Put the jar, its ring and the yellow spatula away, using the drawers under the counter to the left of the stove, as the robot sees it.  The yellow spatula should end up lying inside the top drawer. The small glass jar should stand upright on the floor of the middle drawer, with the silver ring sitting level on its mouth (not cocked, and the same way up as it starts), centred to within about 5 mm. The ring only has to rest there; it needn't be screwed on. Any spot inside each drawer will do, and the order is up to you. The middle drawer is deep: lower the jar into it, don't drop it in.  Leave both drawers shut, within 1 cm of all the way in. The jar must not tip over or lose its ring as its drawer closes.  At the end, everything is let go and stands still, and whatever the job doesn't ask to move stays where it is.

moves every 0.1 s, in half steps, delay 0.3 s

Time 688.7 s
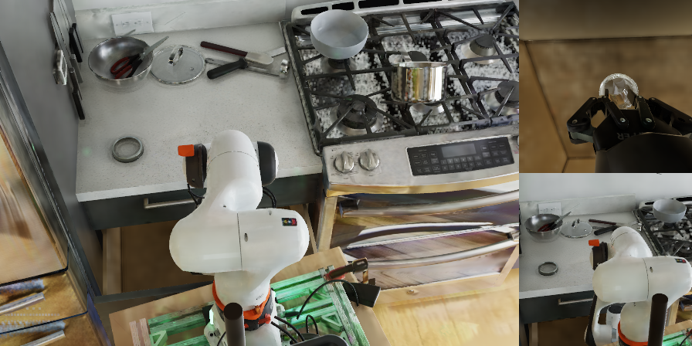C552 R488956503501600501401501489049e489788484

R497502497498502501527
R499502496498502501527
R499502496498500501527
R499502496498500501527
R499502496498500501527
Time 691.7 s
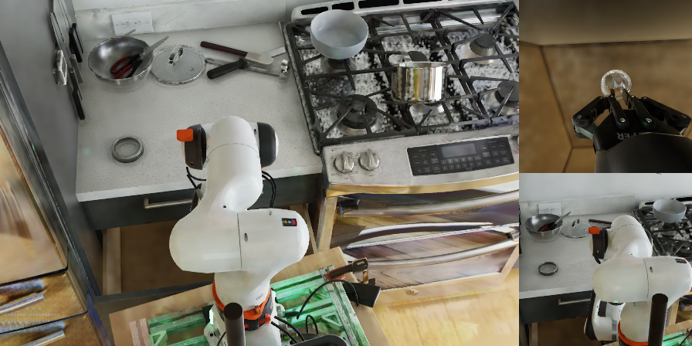C552 R488942503501600501400501490024e489774489

R503342456
R502320467
R500352475
R499342480
R499334482
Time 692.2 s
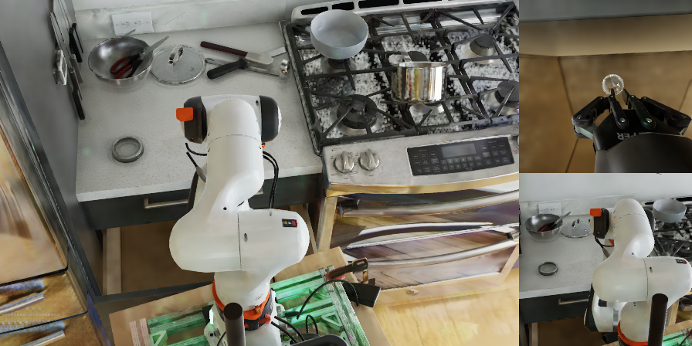C552 R489922496501600500400501491024e490756492

R499318482
R499354480
R500344477
R500338477
R500322477
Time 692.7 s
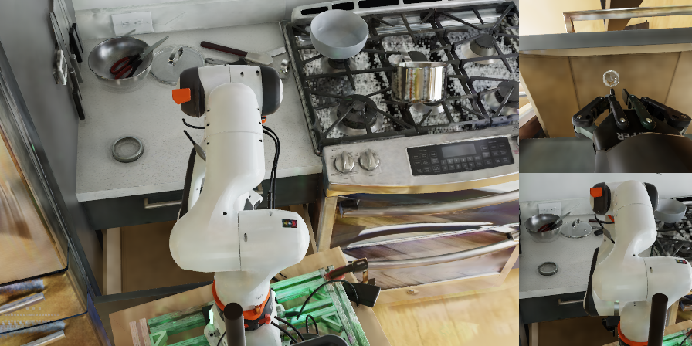C552 R489899497501600502400501490024e490732489

R500356477
R500346477
R502338475
R500324475
R502356477
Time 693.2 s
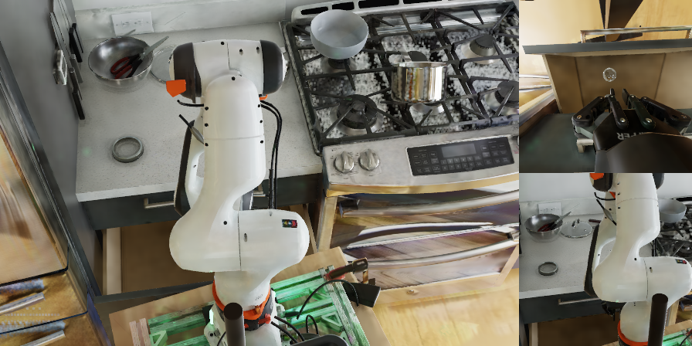C552 R488876497501600501400501490024e490708478

R497348480
R492344479
R468340496
R443336511
R424366518
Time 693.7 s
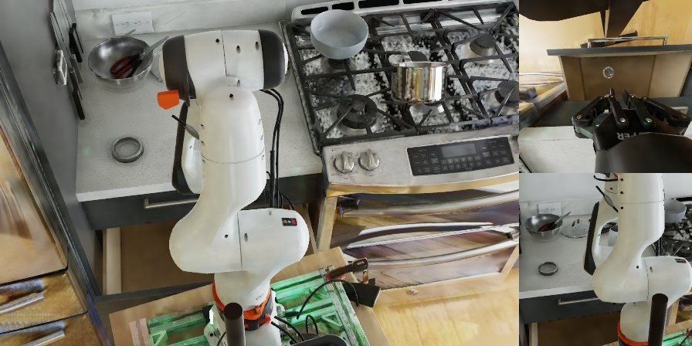C552 R488853498501600499400501490024e490686457

R419402523
R421434531
R442464524
R438484531
R433494534
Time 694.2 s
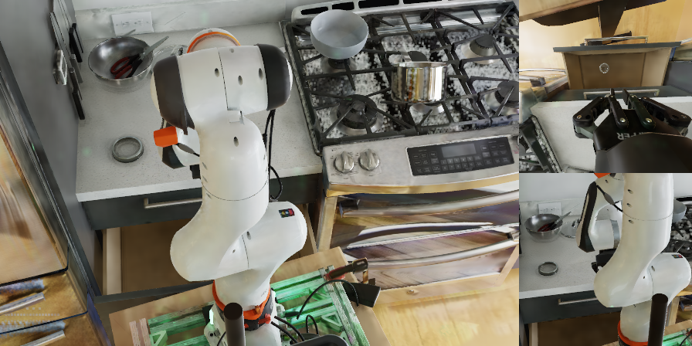C552 R478830503501600500400501491024e491675433

R420500544
R431506537
R428510540
R426510542
R417510547
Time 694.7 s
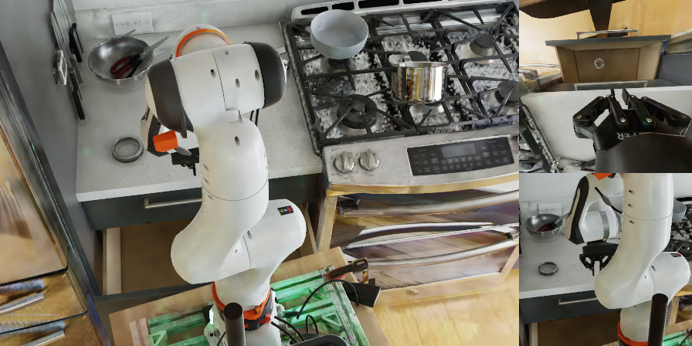C552 R466825510500600501400500491024e488675434

R430508539
R428508540
R424510543
R417508547
R429508537
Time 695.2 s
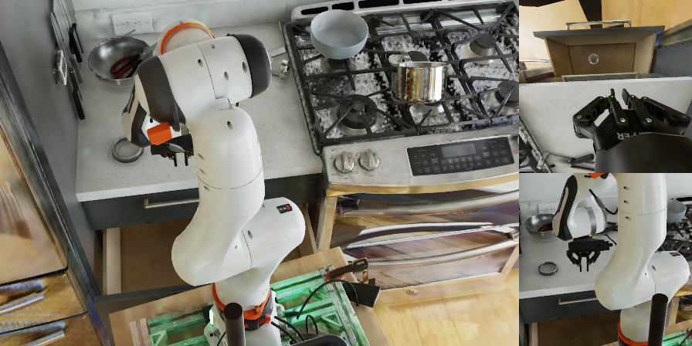C552 R455826517501600501400501491024e483678440

R426508540
R422510543
R416508549
R428508540
R426508540
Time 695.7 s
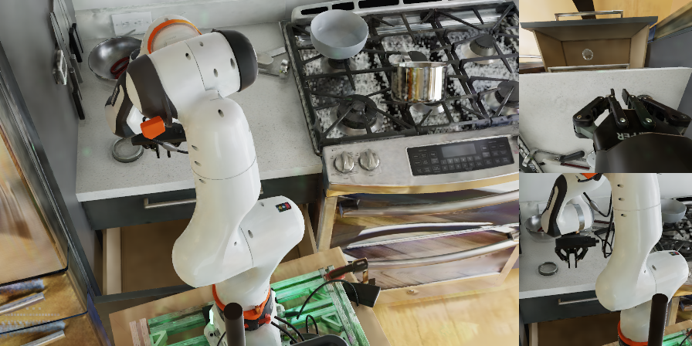C552 R442827525500600501400500491024e478682447

R426508542
R424508543
R428508540
R437508535
R447508528
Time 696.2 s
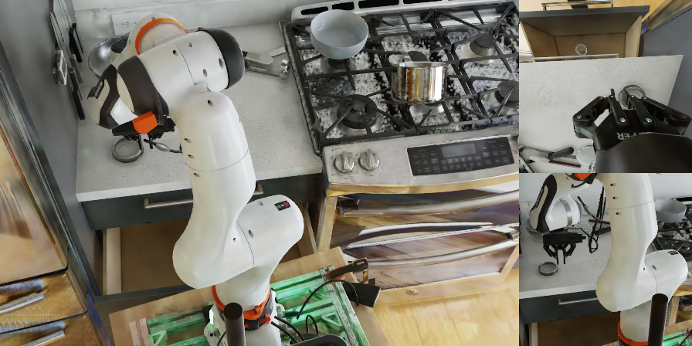C552 R429828533500600501400500491024e472687453

R457506524
R463504518
R466502513
R470500510
R473500507
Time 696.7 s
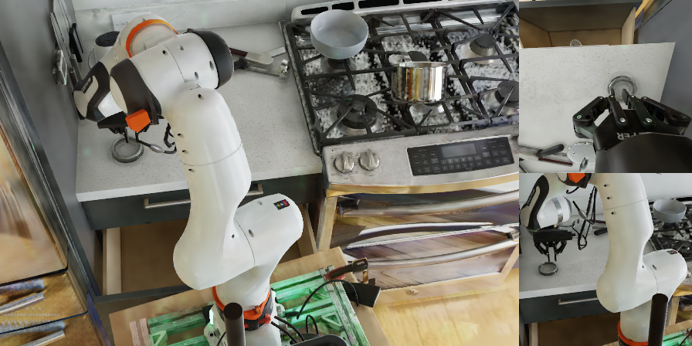C552 R419829540500600500400500491024e468692458

R473500507
R474500505
R478500502
R483500498
R487500497
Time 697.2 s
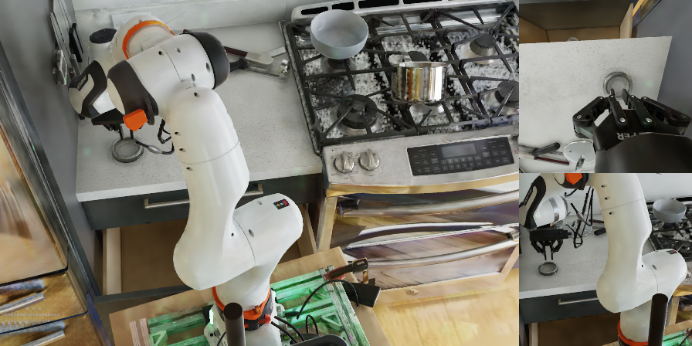C552 R416829543500600500400500491024e466695460

R490498494
R492498494
R492498494
R495498495
hold
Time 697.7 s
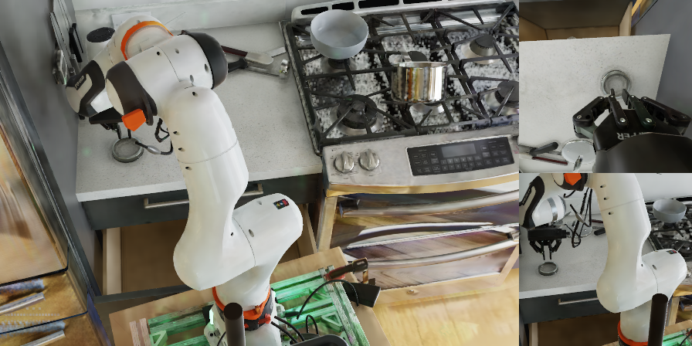C552 R414829543500600500400500491024e465696460

hold
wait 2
R503526503
R505544503
R505556505
R503558510
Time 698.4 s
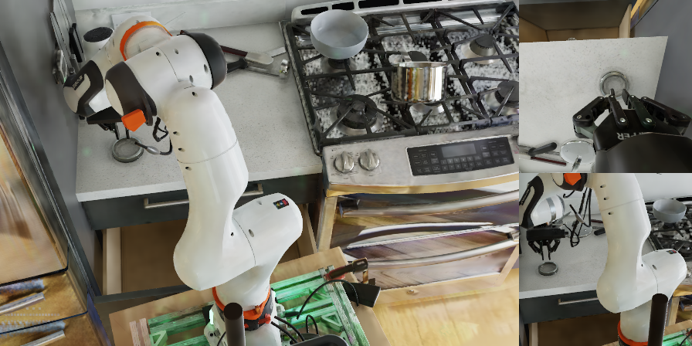C552 R413829542501600499400501491024e465696460

R500550515
R500540515505500503500
R500532516505500505500
R500524515505500505500
R500522515505500503500
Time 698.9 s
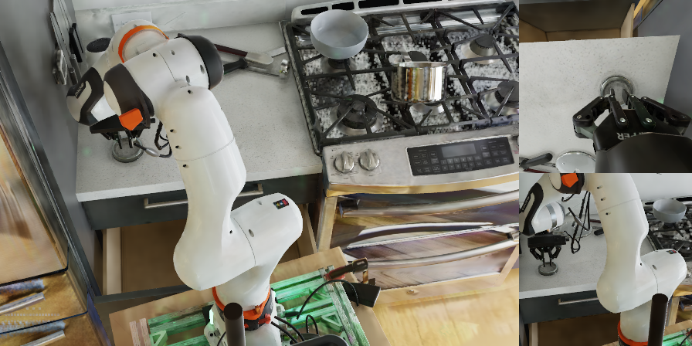C552 R414838541502600497400502491024e463700463

R499514513505500503500
R499514513505500503500
R499516513505500503500
R499516513505500503500
R499512513505500503500
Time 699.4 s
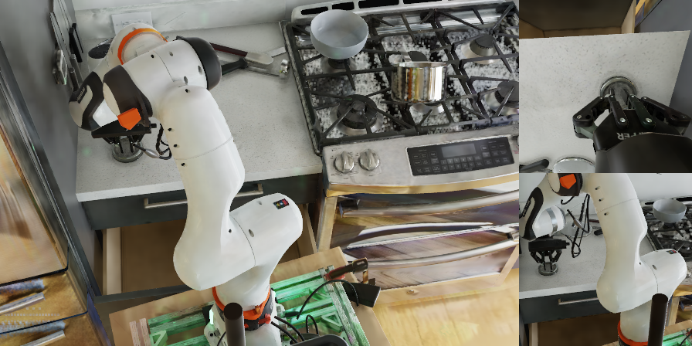C552 R414842542502600497400502491024e462702465

R499508513505500503500
R499504513505500503500
R501502510505500503500
R502500508
R503502505
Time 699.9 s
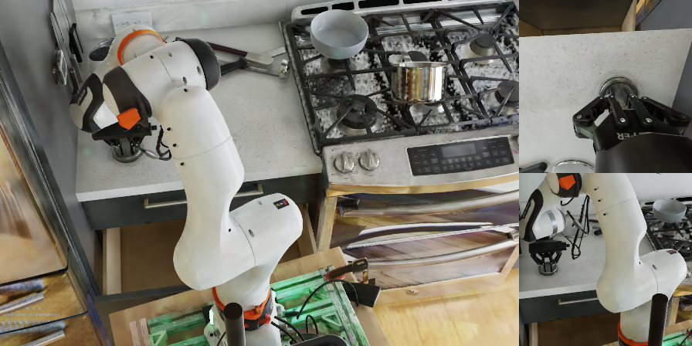C552 R414844542502600498400502491024e461704466

R504500501
R504500499
R503500497
R503500497
R503500497
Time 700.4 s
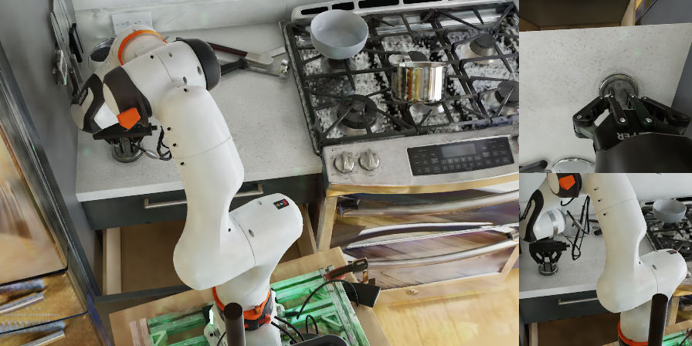C552 R414844544501600499400501491024e461704466

R503500497
R503500497
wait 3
R501498498500498500540
R501498498500498500540
R501498498500498500540
R500496500500500500539
R498496501501500502531
R498496501501500502531
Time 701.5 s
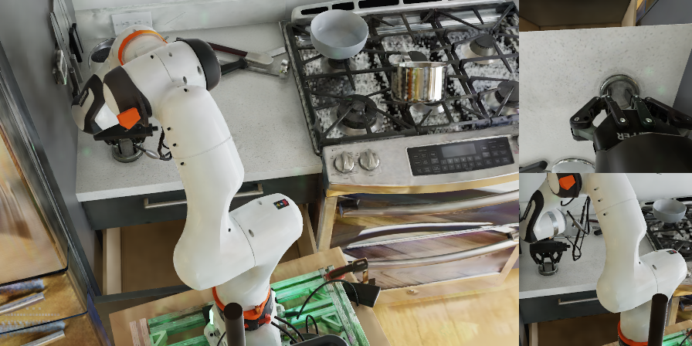C552 R414845543501600499400501491036e461704466

R500496500500500500531
R499496498500500500531
R499496498500500500531
R499496498500500500531
R499498498500500500531
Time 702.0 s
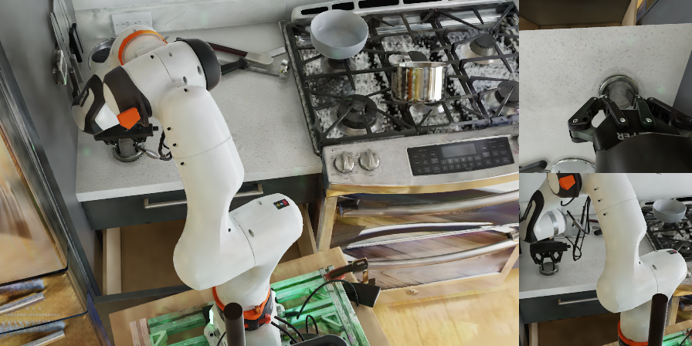C552 R414845543501600500400501490045e462704466

R499472498500500500531
R499448498500500500531
R499424496500500500531
R502412493498500499531
R505432488496500499531
R505458488495500497531
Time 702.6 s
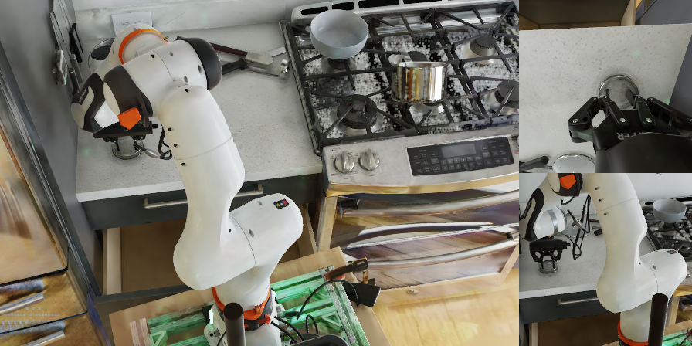C552 R414842544500600501400500490045e462703466

R505486488495500497531
R506502490495500497531
R504508491495500497531
R502506493496500499531
R499504498498500499531
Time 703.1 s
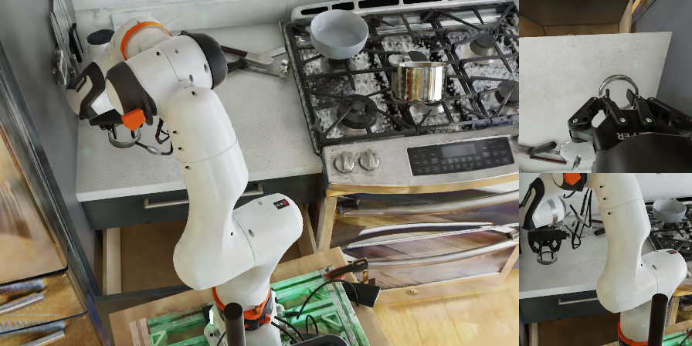C552 R414830544500600502400500490045e465697461

R498502501498500501531
R497502503500500500531
R497500503500500500531
R497500503500500500531
R497500503500500500531
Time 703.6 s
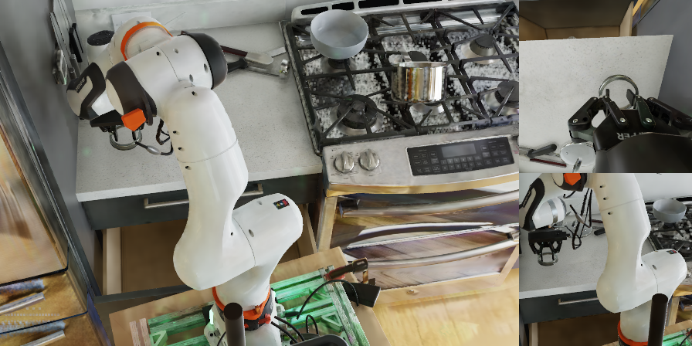C552 R414831543500600500400500490045e465696461

R497500503500500500531
R497500503500500500531
R497500503500500500531
R497502503500500500531
R497502503500500500531
R498504501500500500531
R498504501500500500531
R523502484500500500531
R547500467500500500531
R560498459500500500531
R577492449502500501531
R587484444503502503531
R595480436505502503531
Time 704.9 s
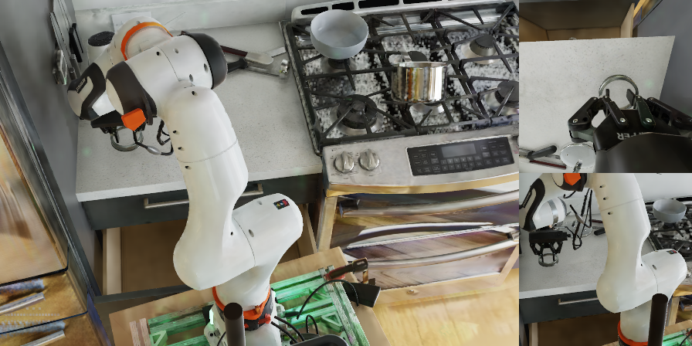C552 R416832542501600499400501490045e465696461

R578478442505500503531
R577478438505500503531
R578478436505500505531
R587480431505500505531
R576482443505502505531
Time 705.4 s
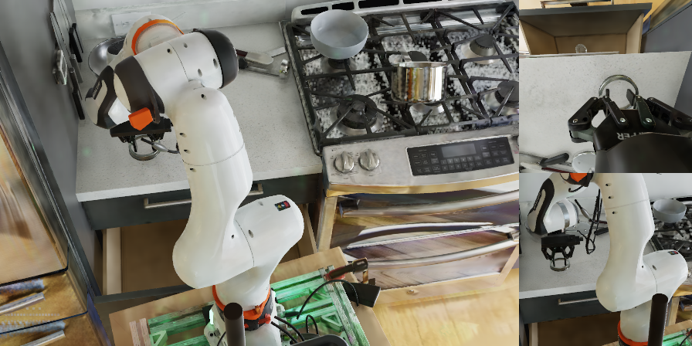C552 R429833534502600498400502490045e470691457

R577480440505502505531
R579480438505502505531
R586480434505502505531
R572482442505502505531
R574480441505502505531
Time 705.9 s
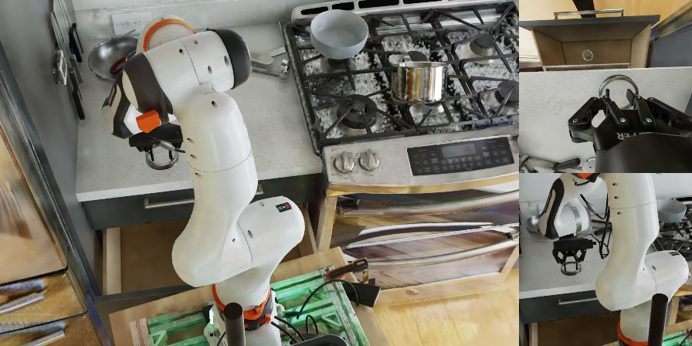C552 R440833527502600497401502490045e475686452

R575480439505502505531
R582482435505502505531
R570482444505502505531
R572482442508502506531
R573480439508502506531
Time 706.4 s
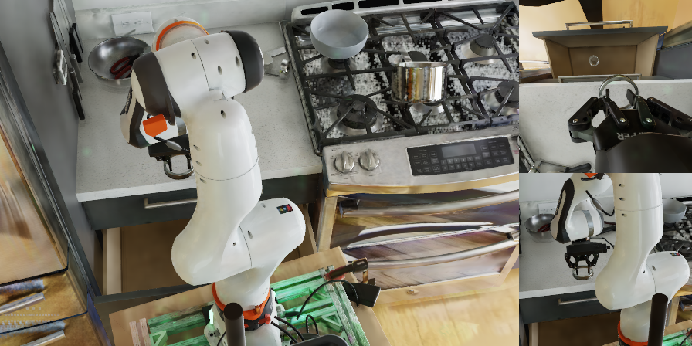C552 R455832517503600497401502490045e481681446

R580482435507502504531
R568482443505502505531
R570486442507502504531
R572492442507502504531
R581498437507502504531
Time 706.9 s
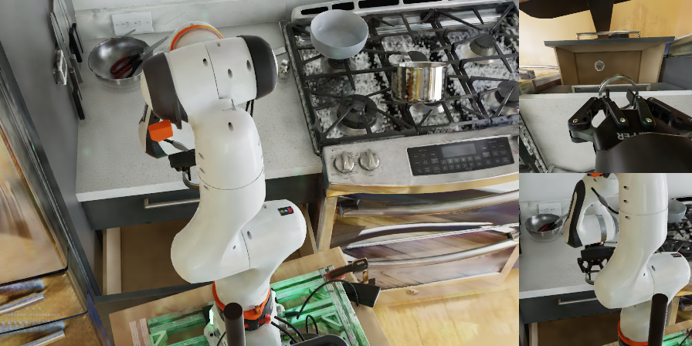C552 R468832508503600497401502489045e486677440

R567498447507502504531
R560516451507502504531
R551536458507502504531
R550556456507502504531
R543550466507502502531
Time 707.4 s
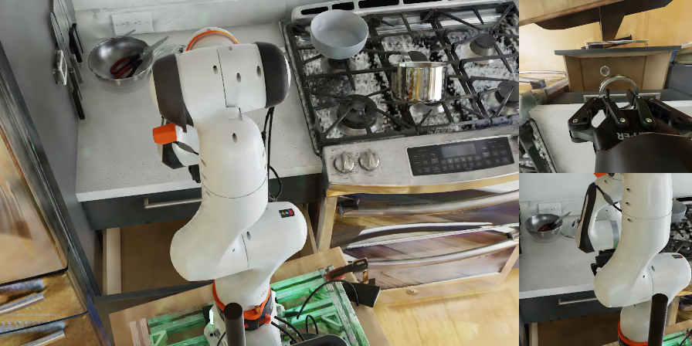C552 R480833500502600497401502490045e490675436

R533566477504502501531
R521578486504502499531
R514594490504502499531
R511582495504502499531
R510588499504502499531
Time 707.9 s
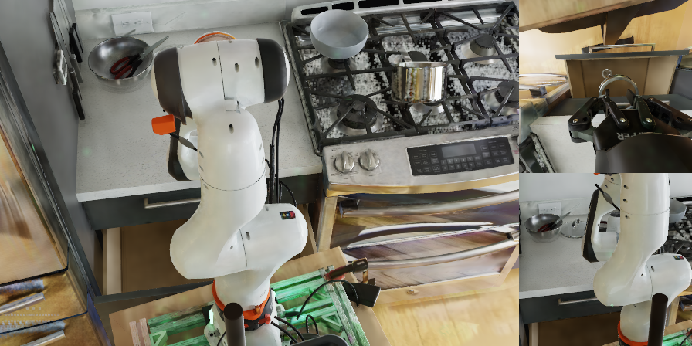C552 R487841494500600498401500490045e490678442

R510592506504502499531
R508598506504502499531
R508582506504502499531
R506586507504502501531
R506590507506502500531
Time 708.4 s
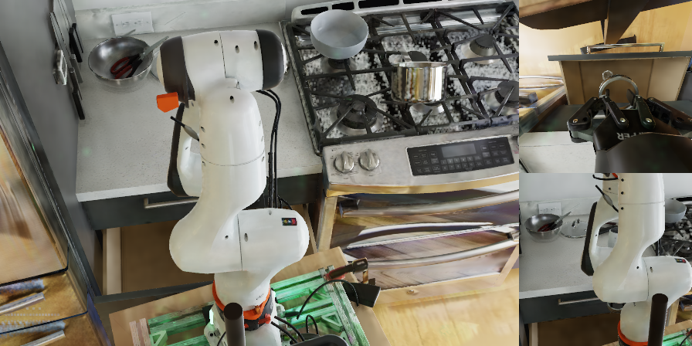C552 R488856492500600498401500490045e490688459

R506596507506502500531
R505582505506502500531
R503586505504500501531
R502588506504500501531
R502594508506500500531
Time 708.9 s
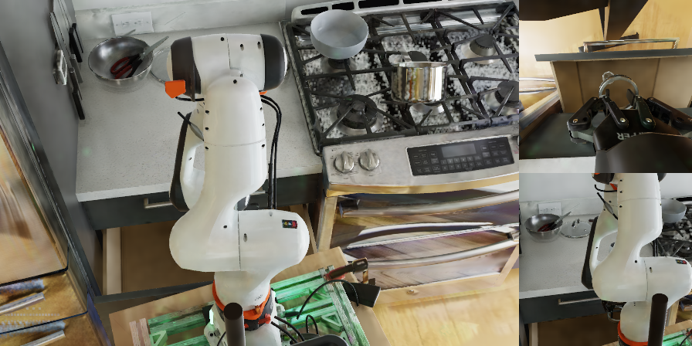C552 R488871492501600498400500490045e491703475

R504578507506500500531
R506582507506500500531
R506586507506500500531
R508592508506500500531
R508576508506500500531
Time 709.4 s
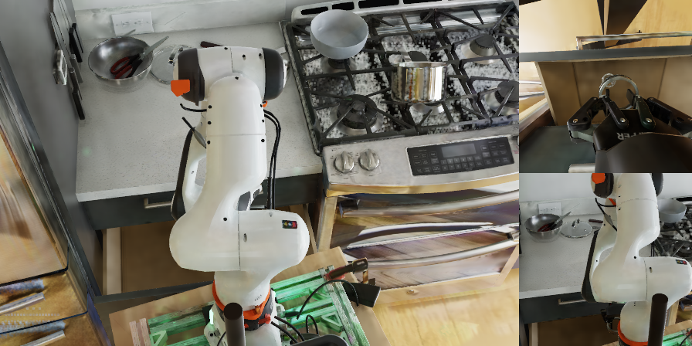C552 R488887492501600497400500491045e491719485

R510582508506500500531
R513586509508500500531
R513592509508500498531
R513576509508500498531
R510580514508500498531
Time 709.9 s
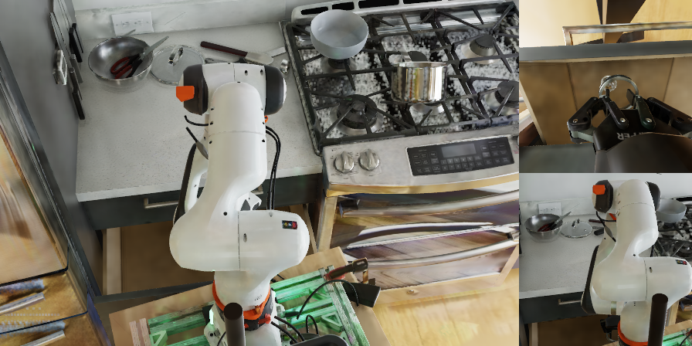C552 R487901492500600497400500491045e492733490

R508582523508500498531
R507590527508498498531
R509574525506498498531
R508578529506498498531
R505578534504498499531
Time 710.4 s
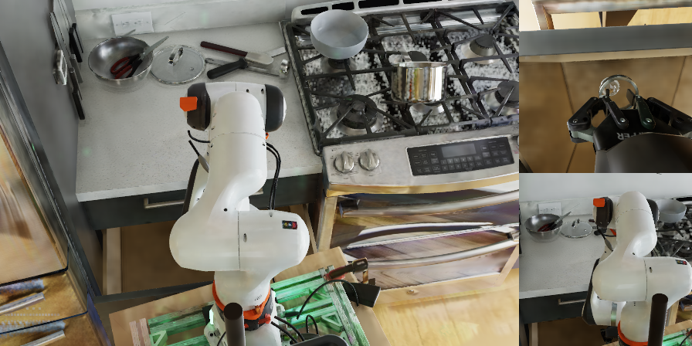C552 R487917493500600497400499491045e492750492

R504578538504498499531
R503572536503498497531
R503564528503498497531
R505556519503498497531
R505546513503500497531
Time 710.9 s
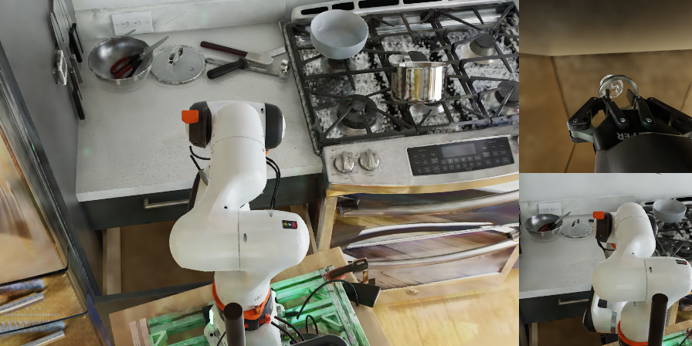C552 R487931498499600498400499491045e492763492

R509538510503500497531
R508530508501500498531
R508524508501500498531
R508520506501500498531
R506518507501500498531
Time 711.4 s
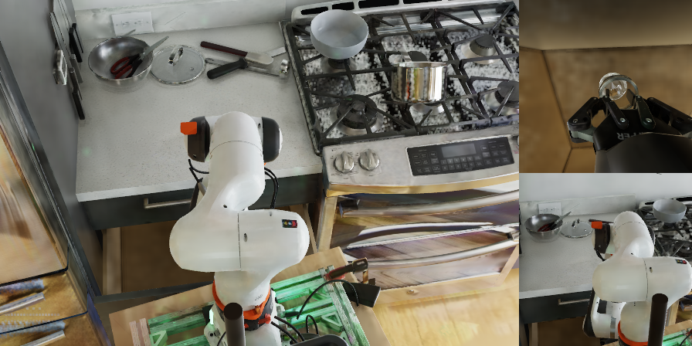C552 R487941500499600499400499490045e491773490

R507518504501500498531
R507512504501500498531
R507508504501500498531
R507502502501500498531
R507498502501500498531
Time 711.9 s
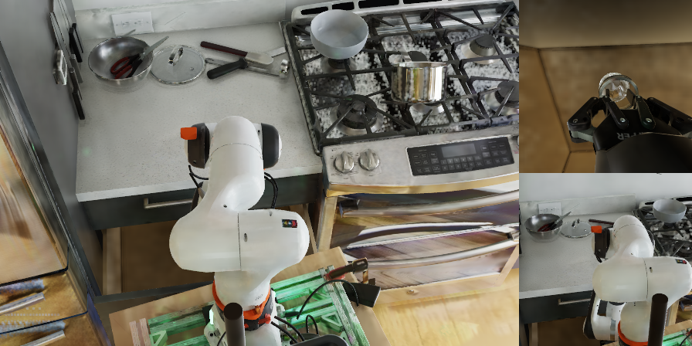C552 R487945501499600499400499490045e491776489

R506496500501500498531
R508496500501500498531
R506496500501502498531
R504496501502502499531
R502496499502502499531
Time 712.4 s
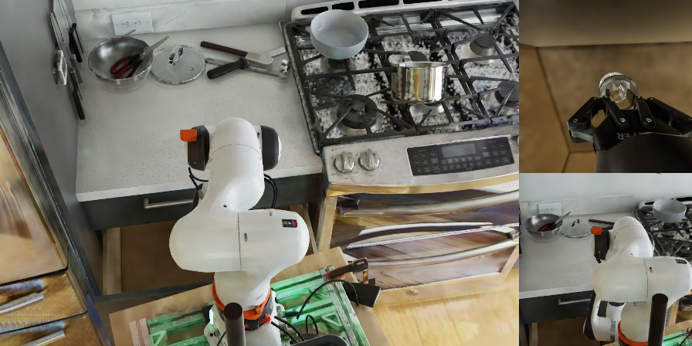C552 R487946502500600499401500490045e490778488

R500496500502502499531
R500496500502502499531
R500496500502500499531
R499496498500500500531
R501496498500500500531
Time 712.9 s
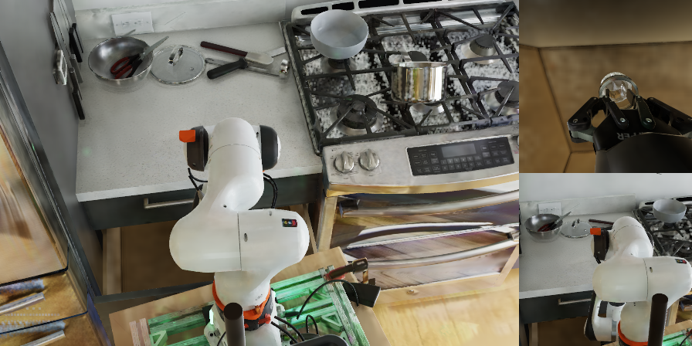C552 R488946502500600499400500490045e490778488

R501496498500500500531
R500496500500500500531
R500496500500500500531
R500496500500500500531
R500496500500500500531
